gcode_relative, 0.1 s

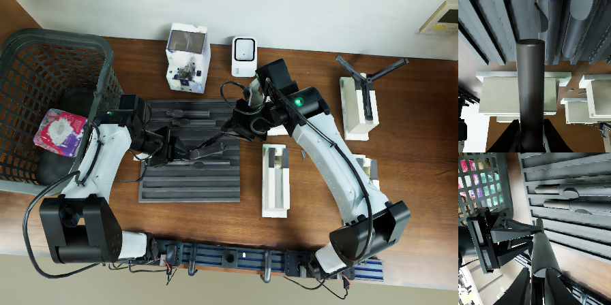R 314 41 253, -1 71 -71, -12 -70 -70, 11. L 268 155 150, 1 -69 -73, 100 4 -2, 15. Camera 51 20 897, 30 2 -95, 7 -100 1

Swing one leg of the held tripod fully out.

T1 G91 G1 X11.4 Y5.1 Z-6.5 A0.0 B-0.2 C0.0 S11.6
T2 G91 G1 X-0.1 Y1.0 Z-0.8 A0.4 B0.0 C0.0 S0.0
